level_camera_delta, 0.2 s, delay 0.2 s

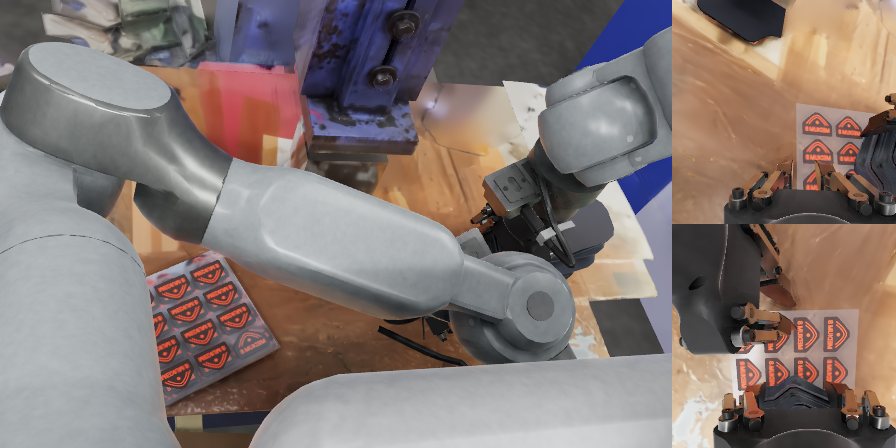R 365 684 433, 14 99 7, -49 0 87, 61. L 307 697 395, 15 85 51, 80 -41 44, 24. Camera 714, 20 81 56, 97 -24 0

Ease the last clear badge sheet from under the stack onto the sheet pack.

R500500500500500500499 L495503499499500501476
